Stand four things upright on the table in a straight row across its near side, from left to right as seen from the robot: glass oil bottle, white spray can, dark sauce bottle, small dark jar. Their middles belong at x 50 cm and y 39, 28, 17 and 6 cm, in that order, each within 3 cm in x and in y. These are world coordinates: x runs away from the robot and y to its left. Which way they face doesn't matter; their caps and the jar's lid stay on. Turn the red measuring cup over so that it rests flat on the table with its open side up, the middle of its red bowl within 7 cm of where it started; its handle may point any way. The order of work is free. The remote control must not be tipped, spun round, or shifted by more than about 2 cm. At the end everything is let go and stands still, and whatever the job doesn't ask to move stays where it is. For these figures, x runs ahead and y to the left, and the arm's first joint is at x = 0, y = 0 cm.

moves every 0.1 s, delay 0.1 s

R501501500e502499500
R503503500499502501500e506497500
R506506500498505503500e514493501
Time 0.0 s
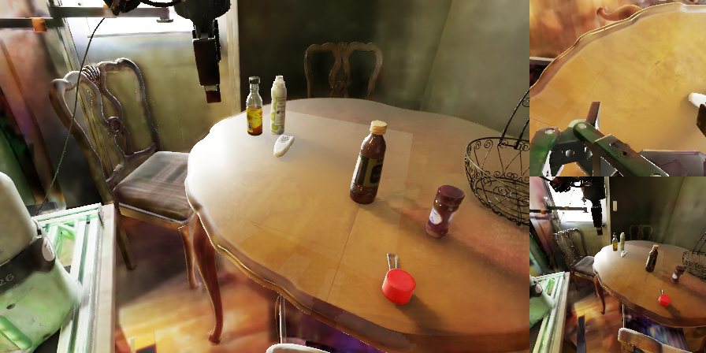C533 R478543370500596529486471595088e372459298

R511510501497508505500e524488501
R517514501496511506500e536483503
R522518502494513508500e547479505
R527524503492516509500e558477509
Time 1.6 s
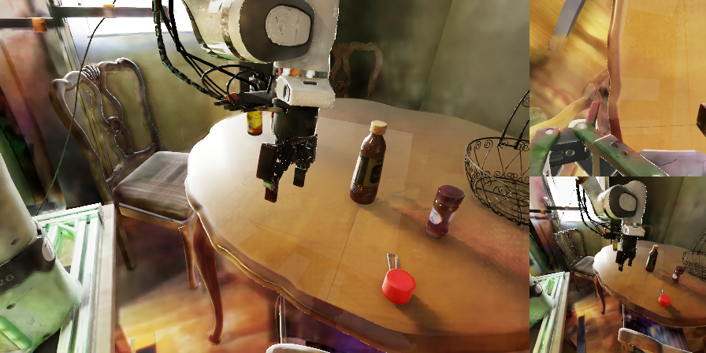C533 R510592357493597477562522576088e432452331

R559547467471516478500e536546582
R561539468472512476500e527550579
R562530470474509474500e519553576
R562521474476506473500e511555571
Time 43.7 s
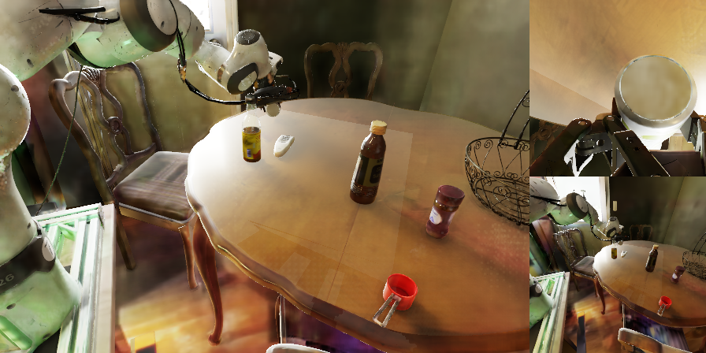C533 R505608524522580556404528498054e434524394

R502499500
R502499499
hold
hold
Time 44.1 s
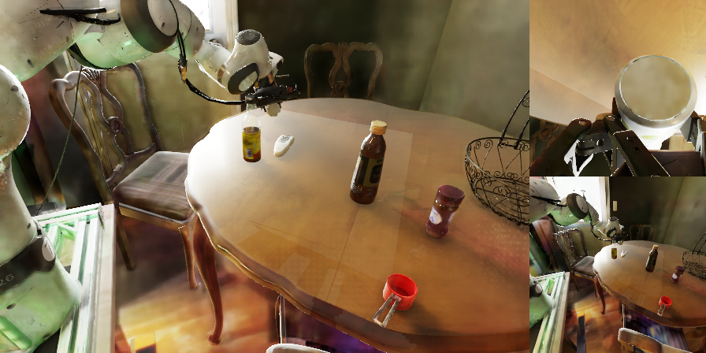C533 R506608524522580556404528499053e434524394

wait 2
R497499501499498503490
R495498502499497507490
R496495503499494513490
R498492503500492518490
R514487498503494516490
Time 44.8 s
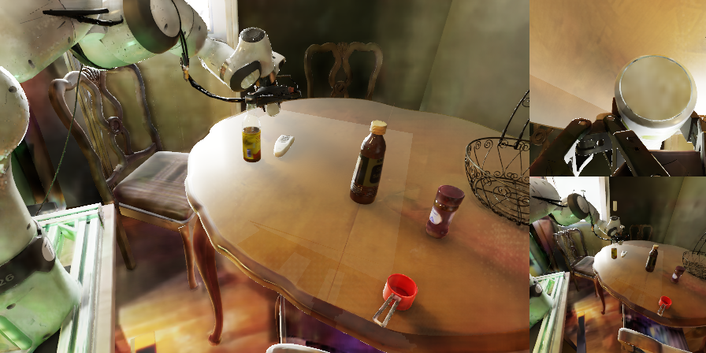C533 R505608524515582556402521496053e436525394

R529484492507496513490
R533486490508498509490
R532488485508499507490
R529487483507500506490
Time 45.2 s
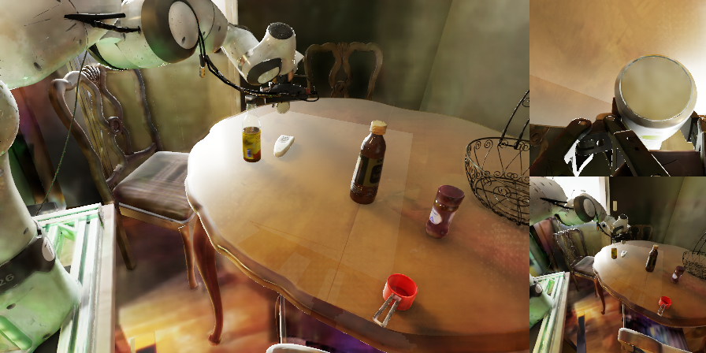C533 R514604521505580560401509495053e445525390

R526486482507501505490
R524483477507502505490
R522482472507502504490
R520483468506502504490
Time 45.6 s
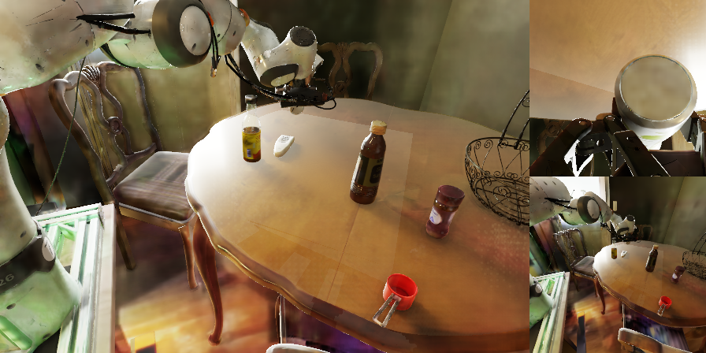C533 R526601516504575566400506499053e451524386

R513485461504503504490
R507487456503503504490
R502488453503503503490
R494489449501503503490
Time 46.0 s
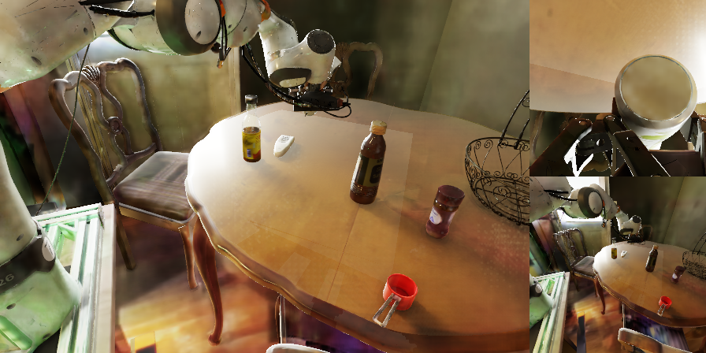C533 R537598506506570571400503505053e456516382

R487490446500502503490
R482491444499502503490e507434466
R478492457e504446471
R474492456498500502490
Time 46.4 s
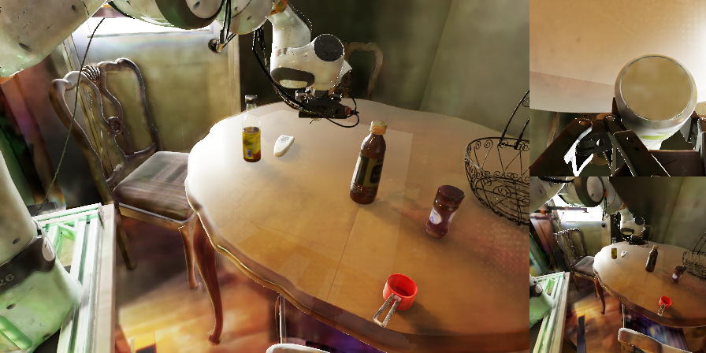C533 R541597493508568573401501511053e459505376

R471493453498501501490
R470494448
R471494457498500500490
R471494455497499501490
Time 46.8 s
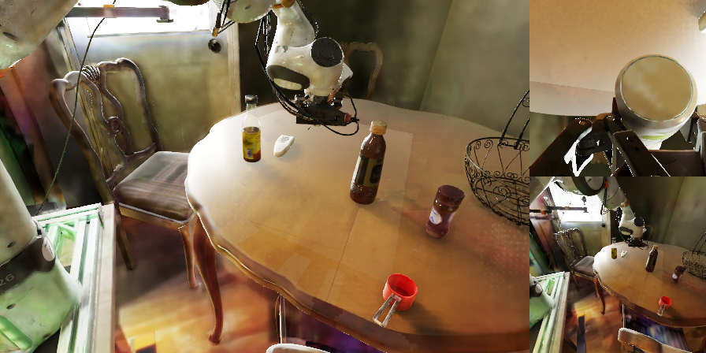C533 R540597482510568573401500514053e462496370

R471494452497500500490
R470495448497500500490
R472494458497499500490
R473494456497498500490
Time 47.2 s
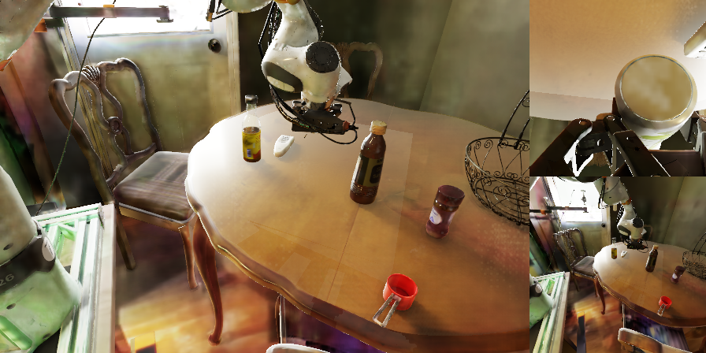C533 R538598471512569572401500517053e462489364

R473494454497497500490
R472495449497497500490
R474495459498497500490
R474495458498496500490
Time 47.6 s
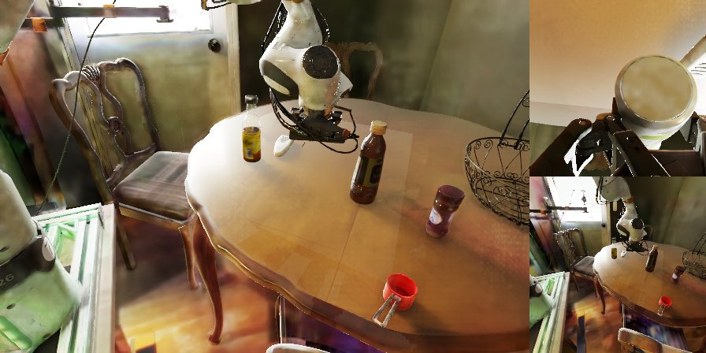C533 R536599459513570570402500518053e462483358

R473495457498496501490
R471496452498495501490
R473493462499495501490
R473493460499494501490
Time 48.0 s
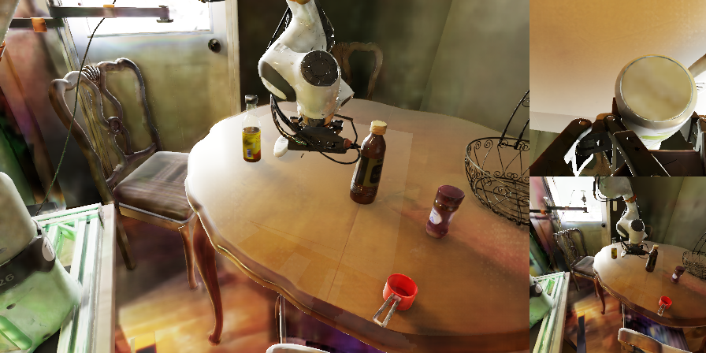C533 R534601447513572568402501518053e462478353

R473494459499494501490
R473496453499494501490
R475495463500494501490
R476495460500494501490
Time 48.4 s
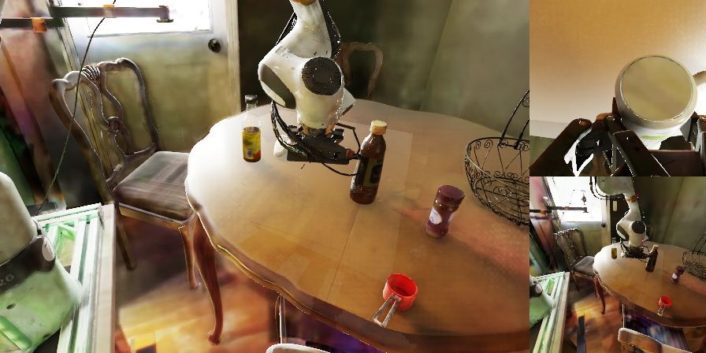C533 R532602436511573567401501515053e461475349

R476496458499493501490
R475497453499493501490
R476495463499493501490
R476496461499492501490
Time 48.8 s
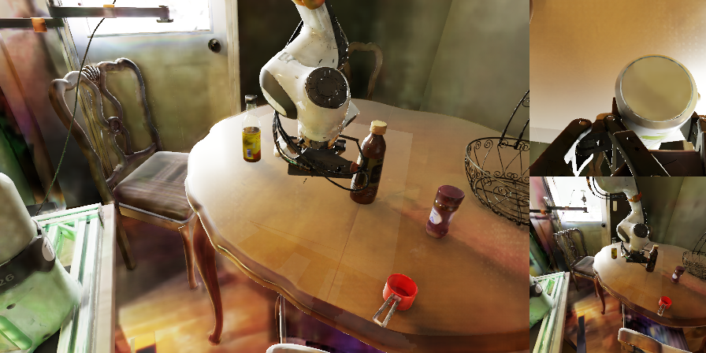C533 R531605424509574567401501513053e461472344

R475497459499491500490
R475499454498490501490
R476497463499492501490
R476500462499492501490
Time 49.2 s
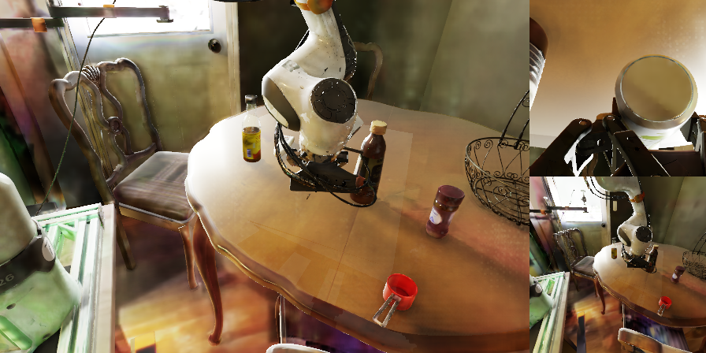C533 R530607413506575566400501508053e460470340

R476502463499491501490
R476503465498491501490
R477508472499492501490
R479511480500493501490
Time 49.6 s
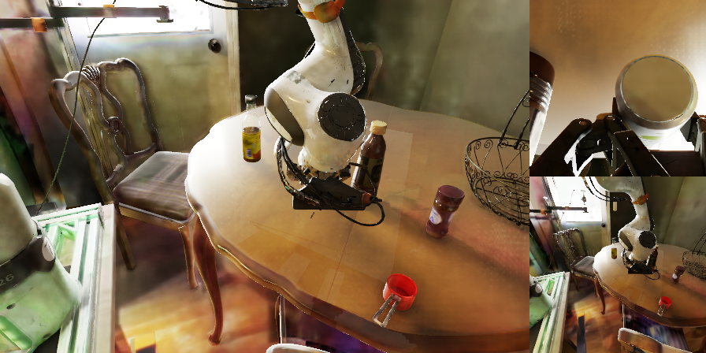C533 R529610402503576565400501504053e461470337

R479510489500494501490
R482512495500495501490
R483512498500495501490
R486511499501496501490
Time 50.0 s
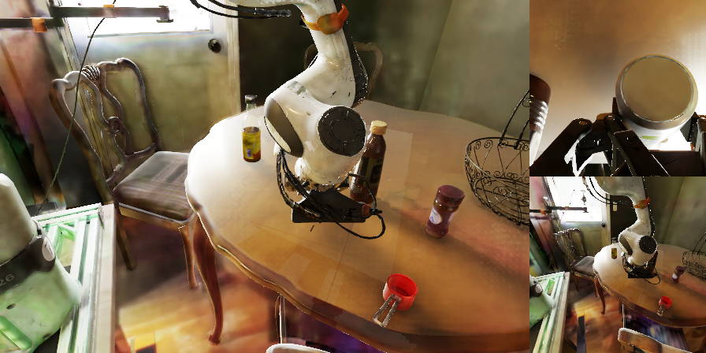C533 R527614398502576565400501501053e463471337

R488507500501497501490
R491506501
R493505502
R494505503
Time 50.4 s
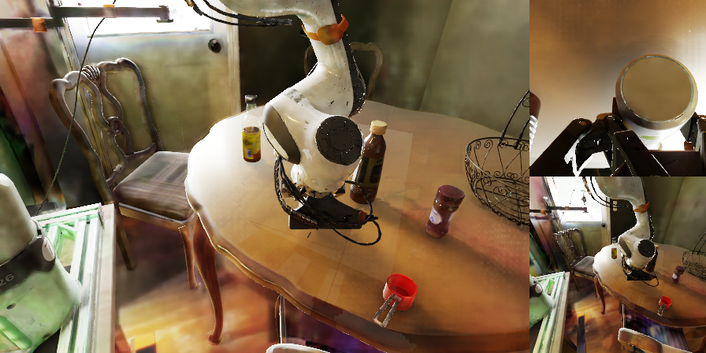C533 R525618398500577564400500500053e464472337

R494507503
R494506502
R494504502
R493503502
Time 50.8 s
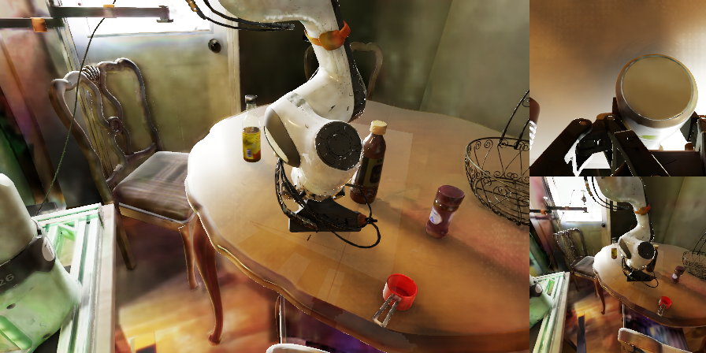C533 R525619398500576564400500500053e465473337

R493502501
R493502501
R492502501
R492502501
R492502501
